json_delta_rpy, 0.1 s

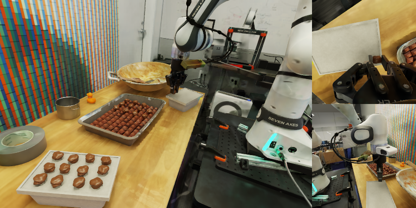R 431 -149 97, 0 1 -100, 43 90 1, 23. Camera 194 665 417, 34 -83 -44, -90 -42 11

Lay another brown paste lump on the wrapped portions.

{}
